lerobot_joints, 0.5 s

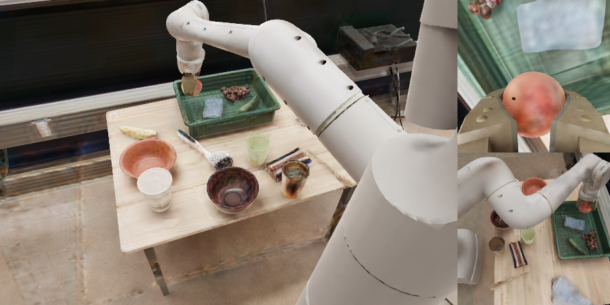R joints 22 70 31 24 -33 79 -26, 837 81 94, 19 1 -98, -88 44 -16, 86. Camera -108 255 754, 65 -22 -72, -31 -95 0
{"j1.pos": 22.5, "j2.pos": 69.8, "j3.pos": 31.0, "j4.pos": 24.2, "j5.pos": -33.5, "j6.pos": 79.4, "j7.pos": -26.3, "grip.pos": 52}

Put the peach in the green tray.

{"j1.pos": 23.4, "j2.pos": 75.2, "j3.pos": 30.1, "j4.pos": 21.5, "j5.pos": -34.6, "j6.pos": 76.4, "j7.pos": -25.1, "grip.pos": 40}
